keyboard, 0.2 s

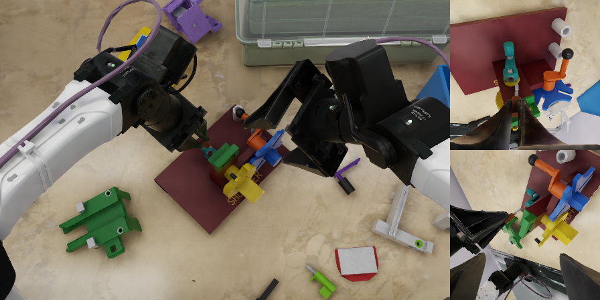R 61 651 284, -54 74 40, 66 67 -34, 89. L -55 714 310, 21 95 23, 66 -31 68, 11. Camera 849, -1 93 38, 100 1 0

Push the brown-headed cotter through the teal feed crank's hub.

L> s1 x11
